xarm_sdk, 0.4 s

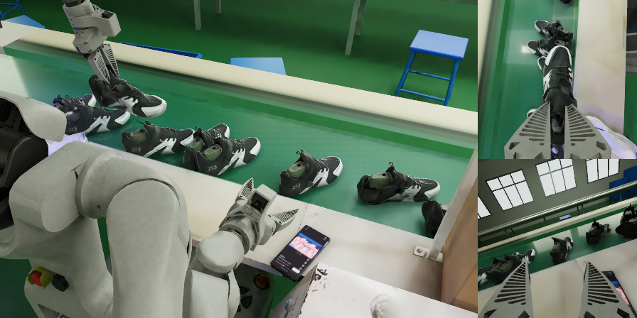R 362 -269 130, 93 -3 -37, -14 -95 -28, 119. L 551 307 230, 12 -15 -98, -99 -8 -11, 28. Camera -315 -463 833, 71 30 -64, 38 -92 0
right.set_servo_cartesian([361.8, -269.0, 129.9, -142.2, -62.5, -43.2])
right.set_gripper_position(841)
left.set_servo_cartesian([551.1, 306.7, 230.1, -173.5, -9.2, -86.3])
left.set_gripper_position(197)

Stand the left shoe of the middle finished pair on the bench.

left.set_servo_cartesian([514.4, 290.7, 222.1, -174.6, -6.9, -119.2])
left.set_gripper_position(82)
